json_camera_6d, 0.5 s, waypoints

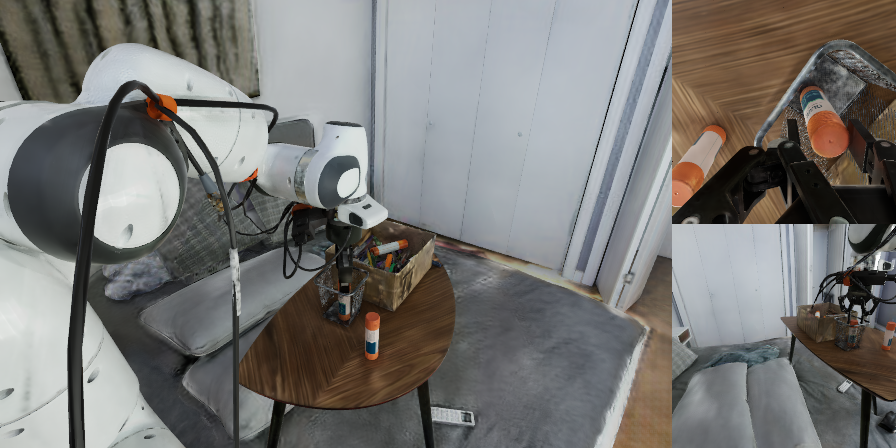R 17 128 821, 1 89 46, -5 -45 89, 41. Camera 603, -2 -88 -47
{"arm": {"position": [0.017, 0.128, 0.821], "rotation": [-0.999, 0.028, -0.040, -0.048, -0.454, 0.890], "gripper": 0.041}}

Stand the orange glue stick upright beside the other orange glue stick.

{"arm": {"position": [0.019, 0.136, 0.831], "rotation": [-0.999, 0.041, -0.035, -0.050, -0.461, 0.886], "gripper": 0.001}}
